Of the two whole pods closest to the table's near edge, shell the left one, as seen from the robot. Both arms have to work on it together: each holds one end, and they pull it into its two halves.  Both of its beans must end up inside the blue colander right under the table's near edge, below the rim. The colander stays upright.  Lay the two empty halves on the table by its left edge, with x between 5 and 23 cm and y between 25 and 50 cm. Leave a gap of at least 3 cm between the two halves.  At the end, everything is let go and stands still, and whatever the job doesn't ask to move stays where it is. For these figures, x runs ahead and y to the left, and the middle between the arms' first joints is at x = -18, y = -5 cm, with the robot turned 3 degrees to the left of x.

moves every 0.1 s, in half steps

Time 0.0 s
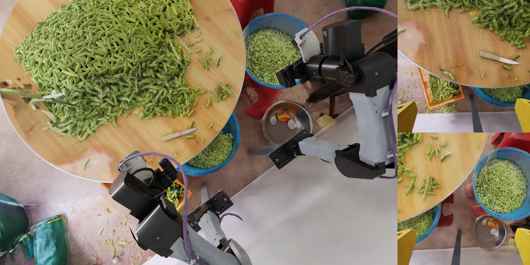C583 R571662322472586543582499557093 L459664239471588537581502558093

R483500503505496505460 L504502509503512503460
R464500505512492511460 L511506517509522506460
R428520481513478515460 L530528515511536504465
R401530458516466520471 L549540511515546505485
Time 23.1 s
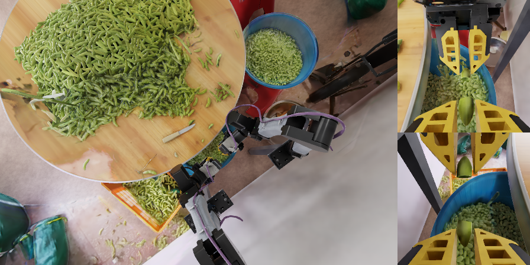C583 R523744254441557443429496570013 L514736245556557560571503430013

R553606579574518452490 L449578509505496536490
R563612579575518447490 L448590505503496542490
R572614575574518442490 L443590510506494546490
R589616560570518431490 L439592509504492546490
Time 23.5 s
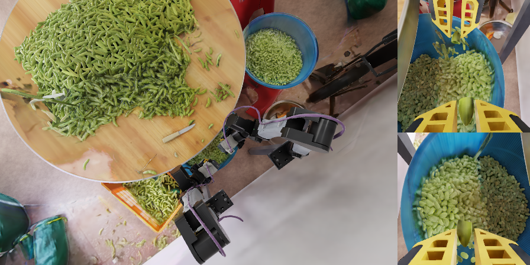C583 R527755264447579470434484574013 L512749243550565557571506430013

R608618552566520422490 L437596507501490545490
R607594543565520418490 L442598492487486540490
R596566541565522418490 L447598478476484538490
R554538532562520429490 L460570487475488542490
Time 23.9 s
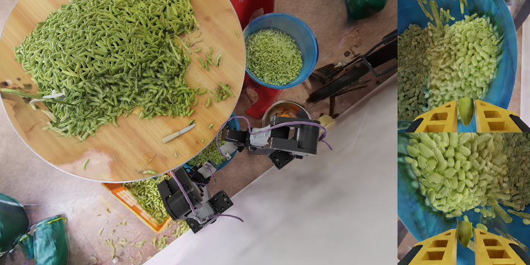C583 R535769268477597503432482571012 L508767238539578549573506432013

R534524524559516435490 L470546498477492542490
R531520519546514447490 L476518515486498538490
R539518519537512453490 L478508516491494531490
R551516519524512462490 L478498518498492520490
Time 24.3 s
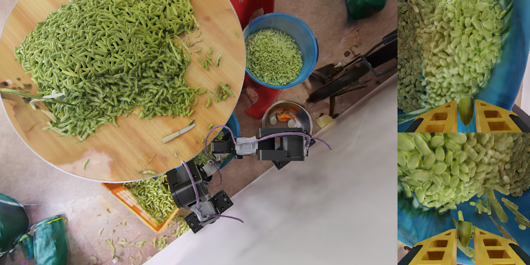C583 R534771268497597522431482570012 L507772237526588539569511429013

R536512514518508475490 L483494521504492511490
R525508507512506484490 L487492522507492506490
R520510504507504487490 L490492520507494504490
R520510502505502487490 L491492521507496504490
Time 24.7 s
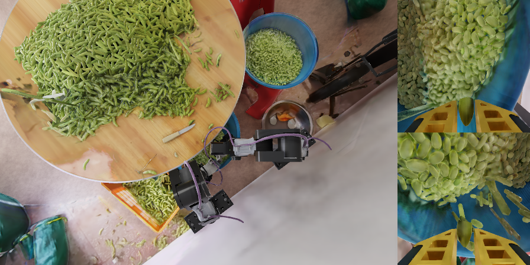C583 R535771269501596527432481571012 L506772237523589538570511430013

R518510502504502489490 L491492521507496504490
R518508502504500491490 L491492521507498504490
R522506505502500490490 L491496514505498503490
R523504507502500490490 L492498507
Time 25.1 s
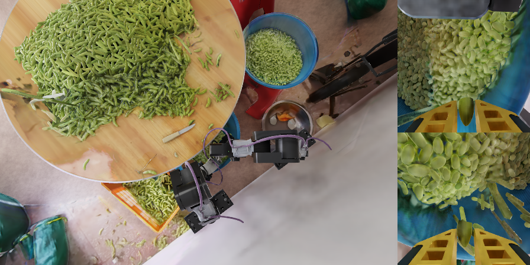C583 R535772269502596527431481570012 L506771239523588541571514431013

R521504509502500490490 L496500501
R515502507503500495490
R509500506
R505500505
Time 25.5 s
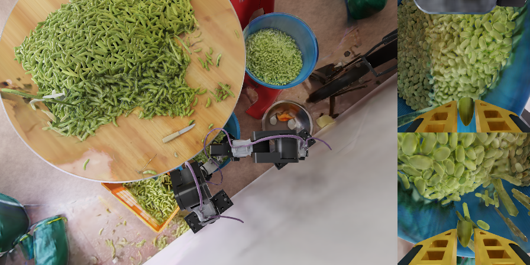C583 R537772269504596528431482570012 L506771239522588541571514431013

R505500503
R504500501
hold
R504500501
R504500501
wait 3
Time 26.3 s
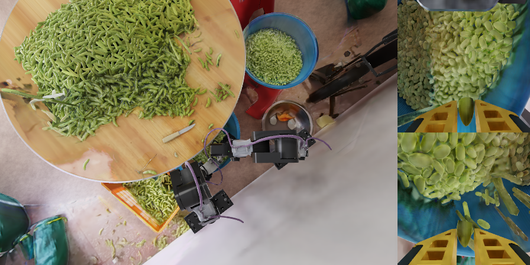C583 R537772269505596528431482570012 L506771239522588541571514431013

hold
hold
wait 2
R499488487487498503490 L520494453478502489490
R499474475474496509490 L543490407458504479490
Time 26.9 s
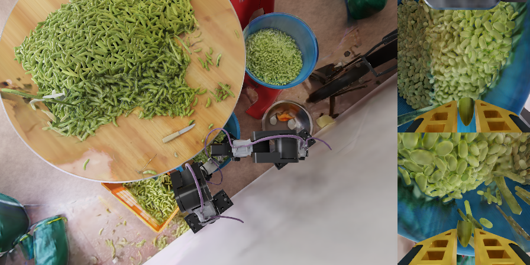C583 R539772269505596528430484570012 L506770238522589540571513431013

R495432468456498523490 L535448413462504477490
R481392463443502537490 L526416426468502477490
R467364462436504552490 L513382450481502482490
R466356458433502555490 L511370466488506481490
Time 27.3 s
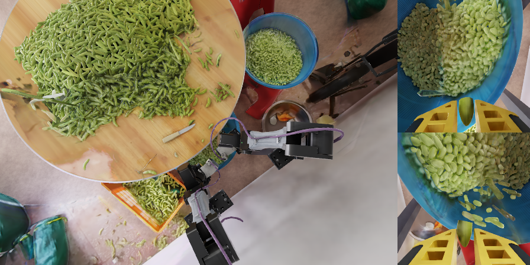C583 R537756268487599507437487576012 L502753237520589541572515432013

R466358460434504558490 L510374465488508479490
R460358465438504558490 L506382464489508477490
R437370470447508558490 L488400469491504476490
R418380474453512555490 L471410482497500477490
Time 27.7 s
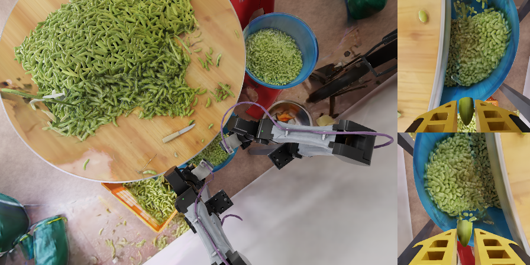C583 R532737267461591486446490583012 L495733237520588544574517434013

R389402474459516548490 L445432490503494476490
R357406480465524548490 L427448499507490475490
R316420479474528544490 L406472500512486472490
R295442472477528538490 L392486506514482472490
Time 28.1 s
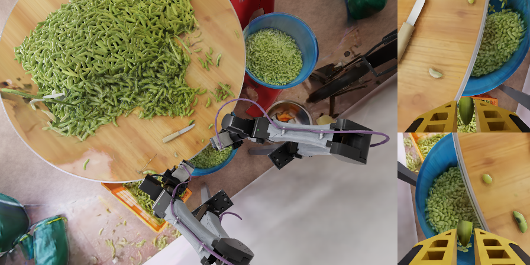C583 R517731264450584480457496590012 L477727236520585548582512445013

R282458466481528533490 L383492510518480473490
R279464473485534530490 L378494515520478474490
R274464478489536530490 L374494516522476472490
R276464478489538530490 L373496518524474472490
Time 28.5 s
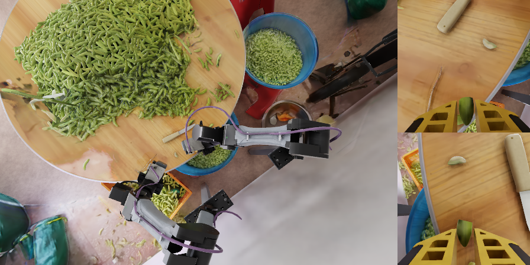C583 R492733260446582482467499594012 L456727237519581555590509457013

R278466477492536529490 L373498518524474472490
R283468474490536528490 L376500516522474472490
R295470472490530527490 L386506514520478474490
R316478473491526525490 L397512513520478474490
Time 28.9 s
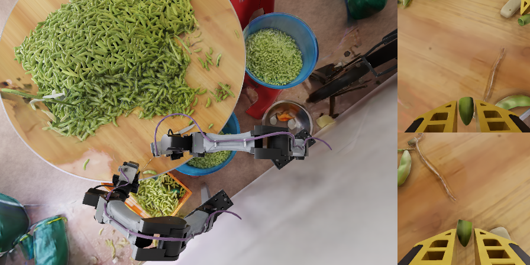C583 R456733256435576490483498598012 L428728238513575565595509470013

R350488476491520521490 L424522510516482475490
R376496477492516517490 L443530510514486474490
R412506481493510513490 L467534509511490476490
R434510482493506513490 L480538508509492477490
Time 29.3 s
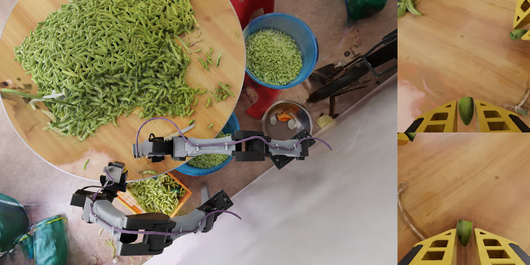C583 R440735254431573494489499599012 L417731239511572568597508475013

R452510484494504511490 L493536505509494477490
R457504483496502511490 L495532505509496479490
R459492483495502513490 L497526505508496481490
R463492482495500513490 L503522507508496483490
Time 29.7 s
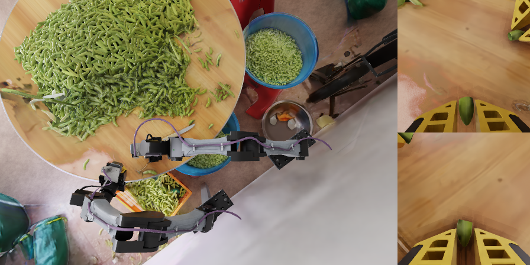C583 R436739255432573494491499600012 L414735238512572569597506476013

R469490481496500511490 L507516506508496483490
R471490482496500511490 L509514506508496483490
R473490482496500511490 L507514506508496483490
R476490480496500511490 L507514506508496483490
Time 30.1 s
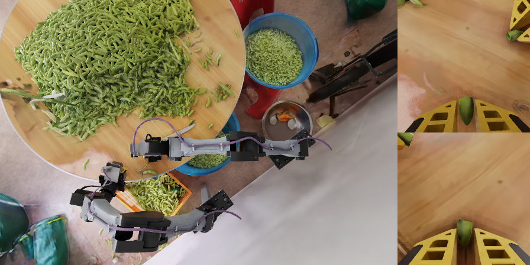C583 R436739255432573494491499600012 L414735238512572569597506476013

R475490482496500511490 L509514506508496483490
R476490480496500511490 L509512504505498485490
R477490483496500511490 L510506502503498488490
R480490488498500510490 L506498501502498492490
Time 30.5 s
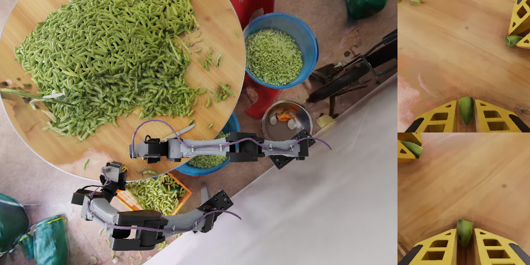C583 R434739253430572494492500600012 L415737239516569571597500478013

R485490493498500510490 L504496501
R489492496498498508490
R492492498499498506490
R494492501
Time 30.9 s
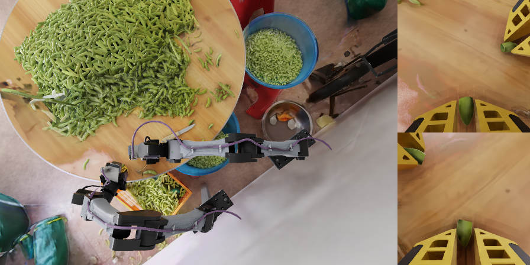C583 R433739252429570494492500600012 L415737239517568571598499478013

R496492501
R498492502
R498494502
R500496502
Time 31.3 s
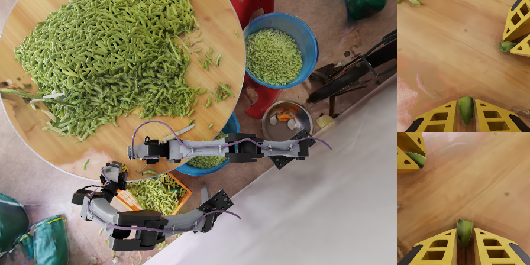C583 R433738252428569494492500600012 L415737239517568571598499478013

hold
hold
R502498502500500500529 L500500500500502502528
R502498502500500500529 L498500500500502502528
R502498500500500500521 L500500500500500502521
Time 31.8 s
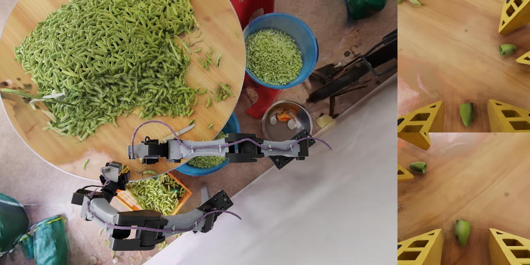C583 R432738252428569494492500600039 L415737239517568571598499478038

hold
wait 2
R506492501501500496500 L509492498499502496500
R510484502499500494500 L517480496498502491500
R514458501 L521454490498502491500
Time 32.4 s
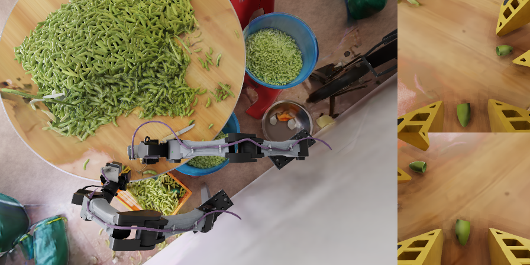C583 R433739252429570494492500600040 L416736239519568571598496478039

R516432501 L515430487499504494500
R522396501500500500500 L498404479500502502500
R530366502 L484384472502502511500
R526358502500500508500 L483390474501502515500
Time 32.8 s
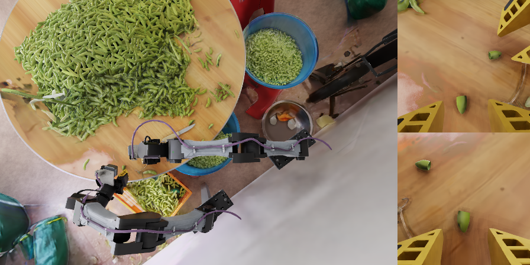C583 R436732252430571494492500600040 L415728236519568571598494479039

R522374503500500508500 L488404479501502515500
R518418502 L501434488500502508500
R518464502 L507456495499504506500
R520486500499500494500 L507466497499504506500
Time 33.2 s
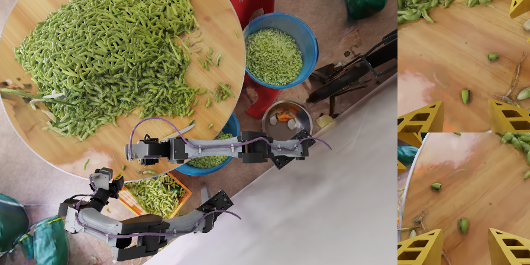C583 R436721252426568494492500600040 L413722234518568571598495480039

R518486500499500494500 L504468499500504508500
R514480501 L500468498500504508500
R512474501 L500468498500502510500
R508472500 L500470498500502508500
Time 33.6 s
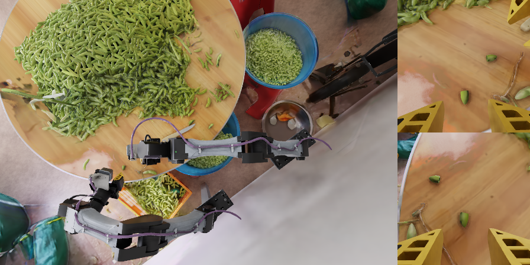C583 R438723252429570494492500600040 L414720234518568571598497479039

R504468499 L500476498500502508500
R500470498 L500490498
R498480500
R498494500 L498506498
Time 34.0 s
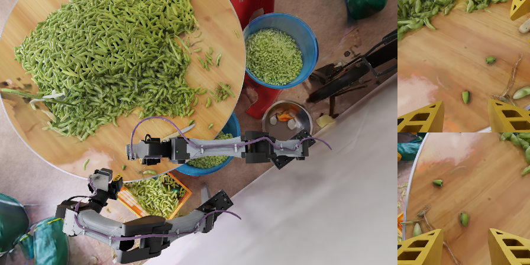C583 R438718252428569494492500600040 L414717234516568571597500478039

R498504500 L498506500
R498504500 L498506500
R498504500 L498506500
R498504500 L498504500
R498504500 L498504500
R498504500 L498504500
R498504500 L500506500
R498504500 L500506500
R498504500 L500506500
R498504500 L500506500
R498504500 L500506500
R498504502 L500506500
R498504502 L500506500
L500504500
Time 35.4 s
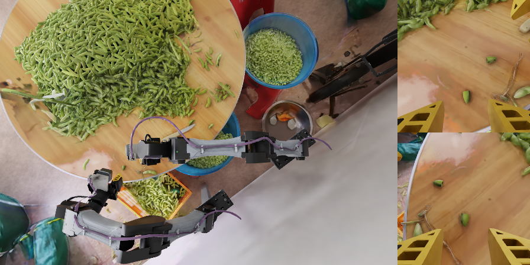C583 R438718252428569494491500600040 L414717234516568571597500478039

R498504500 L500504500
R498504500 L500504500
R500506500 L500504500
R500506500 L500504500
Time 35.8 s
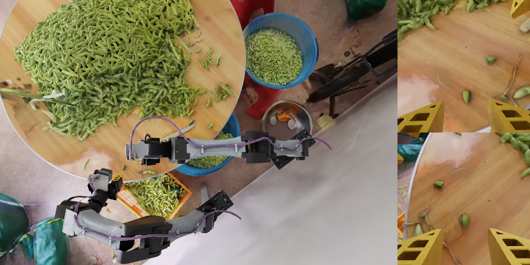C583 R438718252428569494491500600040 L414717234516568571597500478039

R500508500 L500504500
R500508500 L500504500
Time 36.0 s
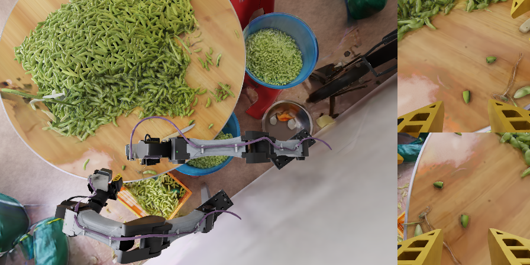C583 R438718252428569494491500600040 L414717234516568571597500478039

done
